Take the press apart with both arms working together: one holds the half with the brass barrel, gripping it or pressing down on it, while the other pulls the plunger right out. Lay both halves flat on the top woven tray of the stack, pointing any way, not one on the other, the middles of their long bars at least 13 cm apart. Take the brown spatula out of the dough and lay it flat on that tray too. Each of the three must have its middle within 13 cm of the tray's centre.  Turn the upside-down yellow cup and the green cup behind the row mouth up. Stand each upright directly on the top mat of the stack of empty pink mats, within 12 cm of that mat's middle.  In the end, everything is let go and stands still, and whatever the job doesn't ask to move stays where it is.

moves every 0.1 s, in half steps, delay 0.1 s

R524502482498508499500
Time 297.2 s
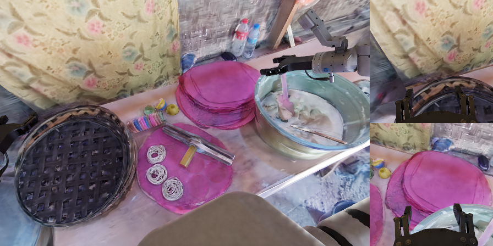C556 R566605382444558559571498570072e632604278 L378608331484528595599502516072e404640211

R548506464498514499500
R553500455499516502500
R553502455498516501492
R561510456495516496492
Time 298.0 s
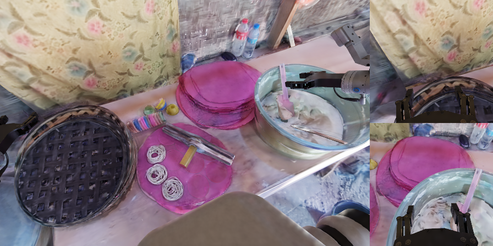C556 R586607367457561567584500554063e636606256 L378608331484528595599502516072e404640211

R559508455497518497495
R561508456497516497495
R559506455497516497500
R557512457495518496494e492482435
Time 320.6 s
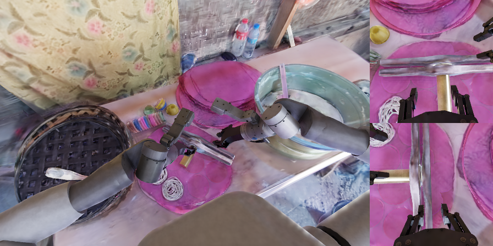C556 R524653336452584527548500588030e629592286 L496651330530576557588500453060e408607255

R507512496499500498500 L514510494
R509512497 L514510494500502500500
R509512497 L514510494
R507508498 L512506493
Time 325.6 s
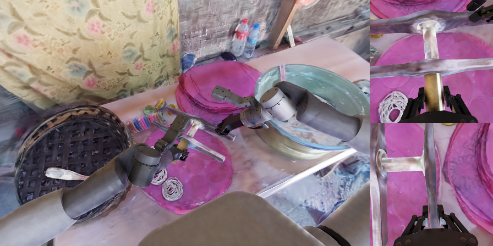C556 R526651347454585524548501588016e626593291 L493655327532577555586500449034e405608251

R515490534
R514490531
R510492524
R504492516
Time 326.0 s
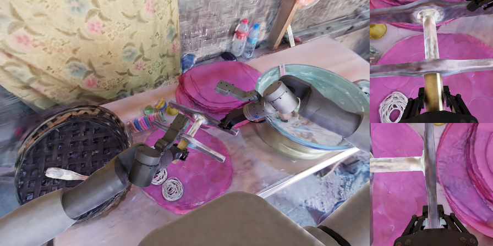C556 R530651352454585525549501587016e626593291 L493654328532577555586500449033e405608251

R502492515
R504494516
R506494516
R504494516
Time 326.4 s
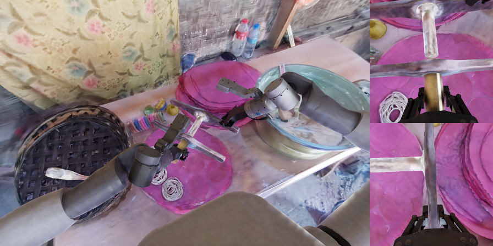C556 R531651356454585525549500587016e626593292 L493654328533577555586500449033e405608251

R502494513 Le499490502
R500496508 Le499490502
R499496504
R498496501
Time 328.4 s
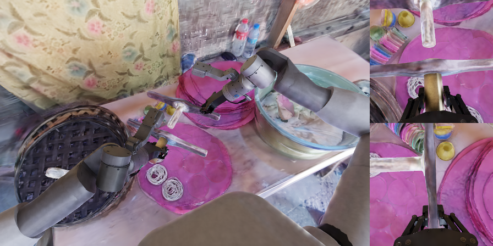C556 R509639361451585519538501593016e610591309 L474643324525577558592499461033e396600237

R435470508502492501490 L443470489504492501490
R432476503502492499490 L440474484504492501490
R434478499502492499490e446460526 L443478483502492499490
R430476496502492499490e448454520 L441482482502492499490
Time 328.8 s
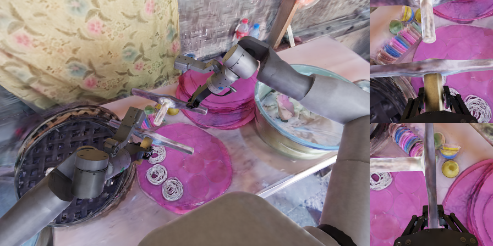C556 R496633362450585517532500595016e599586316 L462638321522576561594500466033e392598227

R434480497505494497490 L438486477504492499490
R431484492504492499490 L439490475504492501490
R431490486502494499490 L438498471502494501490
R428488483504494499490e443462510 L436502468502494499490
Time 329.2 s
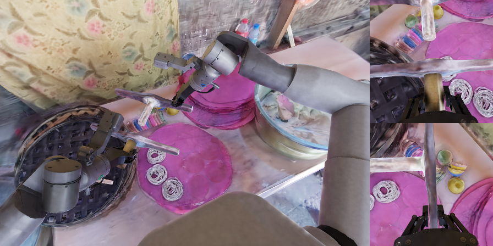C556 R482630361450585517527497596016e589580319 L450635316519575564596500471033e390597214

R431488479504494501490e446454505 L438504469502494499490
R441494482507496498490 L443506468504494499490
R438498477505496497490 L441508466504494499490
R433498467505494497490 L439510465502494499490
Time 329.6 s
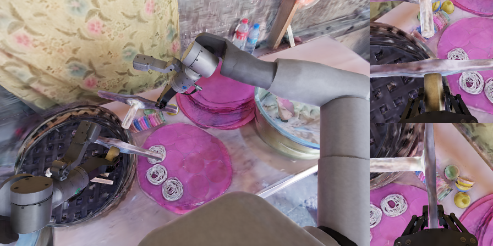C556 R469628357450585518524494597016e578574321 L438636310517572567597501474033e390597198

R431496467504494499490e439464496 L439508465502494499490
R429492466504494499490e438454490 L439508467504494499490
R436496477507496496490 L439508467504494499490
R437498475505496497490 L440512463502494499490
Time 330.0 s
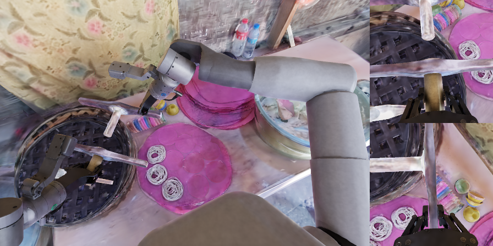C556 R455628351450585518520491598016e566569321 L426637304516570570597501477033e394595182

R434498470504496499490 L439512465502494499490
R432498469504496499490e433470480 L438512465503494497490
R454496478e456464479 L460508480
R462496487505498497490 L458510479501494498490
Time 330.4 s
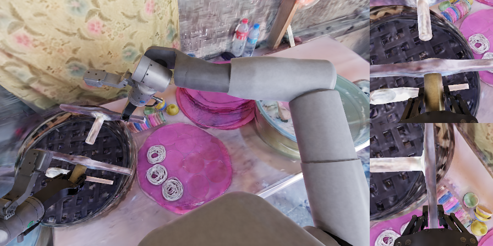C556 R442627344449584518517489598016e554566318 L415638297515568572598501480033e400592170

R451500483505498497490 L450510472
R433502465505494497490 L434512463502492499490
R438512463504496499490e439492475 L441520461502492499490
R448518464502496499490e448494478 L449530462
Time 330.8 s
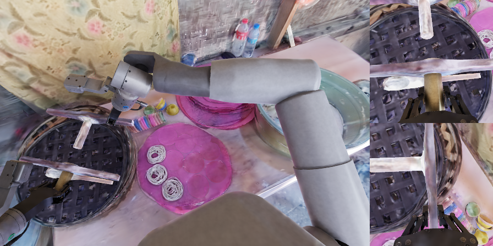C556 R431627340450584520515486598016e544563315 L406639292513566574598500482033e404590164

R463520476505498497490 L460530467501496498490
R480524484 L476530476
R493530483 L489532480
R499528483 L497530482
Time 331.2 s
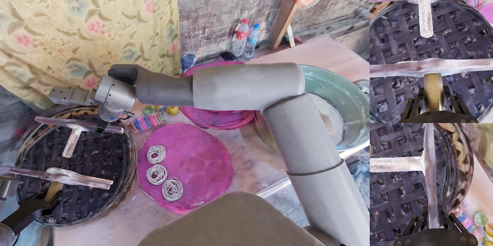C556 R424631335450584521514483598016e537563312 L399644286512565575599500484033e408588159

R500526485 L498524487
R501518490 L498518491
R502518494 L500516494
R501518498 L499518496
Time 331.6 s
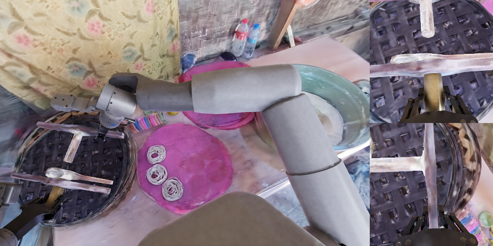C556 R424634333450584521514484598016e536565313 L399648284512565575599500484033e409587158

R501520498 L499518498
R501520498 L499518498
R501518498 L500516500
R502512499501498498516 L498510499498500499519
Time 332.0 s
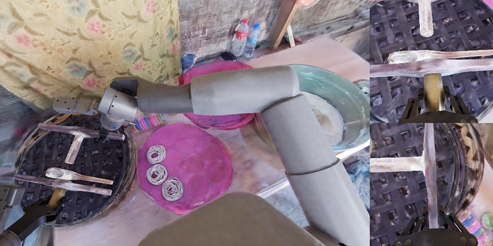C556 R424637333450584521514484598016e536566313 L399651284512565575599500484033e409587158

R501506498501498498516 L498506499500500500519
R501504498500500500513 L498504499500500500517
R502504501 L499506498
R502506499 L499506498
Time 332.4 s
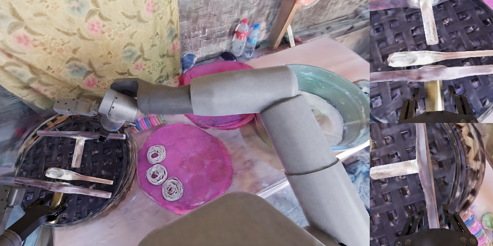C556 R424638333449584521513483598030e536566313 L399651284512564576599500484051e409587159

R502504501 L499506498
L499506498
L501504498
hold
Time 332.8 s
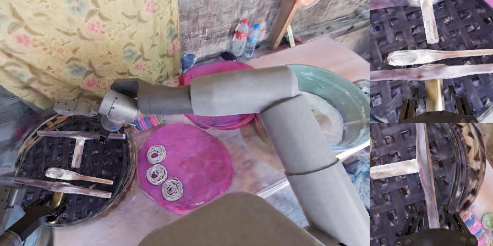C556 R424638333450584521513484598030e536566313 L399652284512565575599500484051e409587159

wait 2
R504462501 L500462500
R505422504499500502500 L501422502
R516404522497500518500 L510400530501500502500
R530408534495498532500 L524408551499502504500
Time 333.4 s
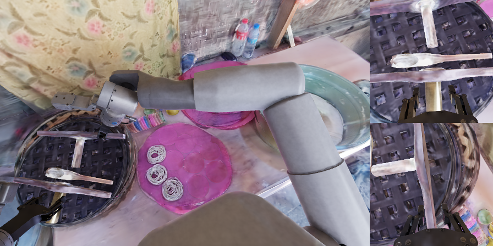C556 R426631334449584520513484598030e539563313 L399644284512566574599498485051e409588159

R540436535495498532508 L535432563499506504500
R532454524494498527508 L535452565499506504500
R530464519494498525505 L534464562
R519472514497498518500 L522472544499502502500
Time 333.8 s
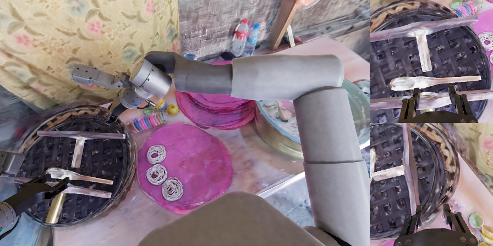C556 R434619341433572517515491598037e557563318 L406633295513569571599499483051e401592169

R519472514497498518500 L523472542498504501500
R522464517495498524500 L528468554498502501500
R531464528494500525500 L535464563499504502500
R520472516497498518500 L522472544
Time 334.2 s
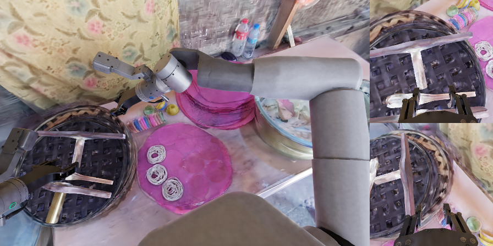C556 R439615346423563515516496599038e568566320 L411628305514571569598499481051e394595183

R521472515497498518508 L522474544499502502500
R523464520495498524508 L528472554495502503500
R533462529494500525505 L537468563498506501500
R521470519497500518500 L524474545
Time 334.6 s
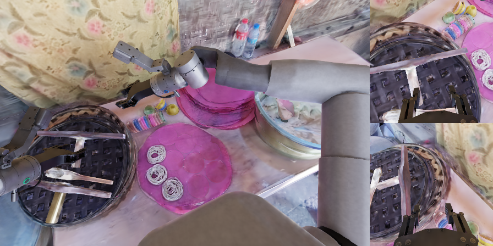C556 R445610350415552512515501599045e578570320 L417624315514573566598500479051e390596198

R520470518499498518505 L522484544498502499500
R523462520497496524505 L529490557496502501500
R534462531494500525500 L539490566496504501500
R523472521497500518500 L524492545e504470549
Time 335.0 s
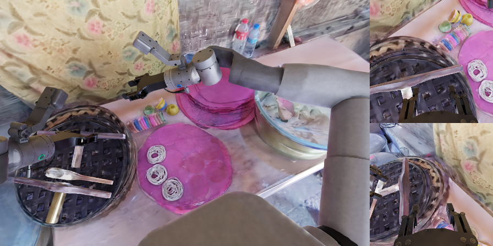C556 R449606354410542510513505599049e585574319 L422622324515575565597499478051e389596211

R521470521499500518500 L520500544498502501500
R527462523498498522500 L526508554496502501500
R536460534497500524500 L537512563494504498500
R524470526497500518500 L524506545e514472544
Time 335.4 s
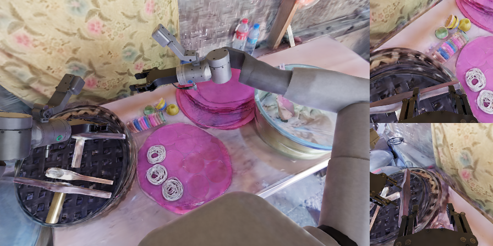C556 R456601359404527508511510599049e591578318 L429623336517577561597498475051e391592224

R522470523497500518508 L521508542496502501500e515466540
R528462525497500524508 L522510552495502503500
R536460534496502526505 L534516562496504499500
R524472524497500518500 L522510544
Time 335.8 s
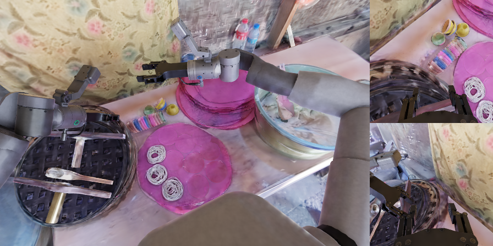C556 R461596364401513507509515599056e595582317 L434626346518579558596498473051e395588236

R524470524497500518505 L523514542496502499500e525468541
R529462528498500522505 L528518554494502500500e534460552
R535460536496500526500 L529514563495502503500
R524470524499500518500 L518508543
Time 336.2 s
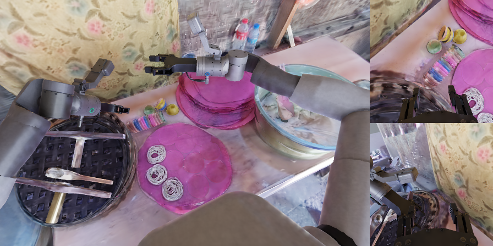C556 R466592368400502506506518598060e597584317 L439630354520581555596496471051e400584245

R526472525499500518500 L519516541498502499500
R534462527497500524500 L522530551496502499500e544482549
R539462537494502525500 L533536558494502498500e554480556
R524472524497500516500 L512516537
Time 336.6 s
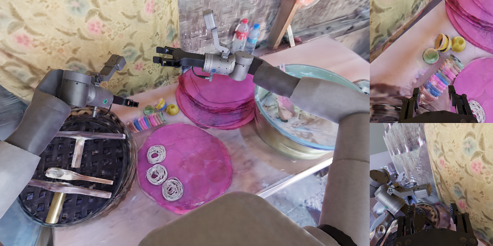C556 R472587373401488505503522598061e598588317 L445634364522582553595494470051e408582254

R525470526499500518508 L511522534
R534456531498498529508 L514536544500500500500
R536462534496500526505 L521544540e545504539
R536464534494500525506 L516548536e542508534
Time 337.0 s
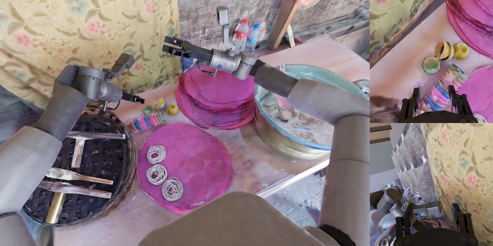C556 R480580379404471505498525597068e597592317 L449641374522583551595494469051e417583263

R536460532496500526505 L508550536
R534464531497500524500 L509548532
R520474518499500516500 L507530519
R507486506500500506500 L504522516
